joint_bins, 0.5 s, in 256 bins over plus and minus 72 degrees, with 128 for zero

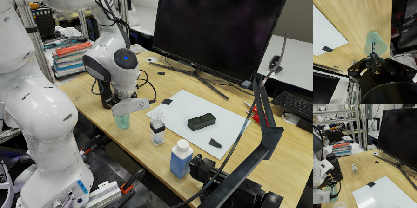R joints 0 -8 20 -167 96 156 -138, 328 131 95, 21 45 -87, -90 43 1, 14. Camera -95 -460 645, 59 53 -60, 67 -74 0

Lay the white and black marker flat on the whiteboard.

128 122 128 126 121 126 137 1
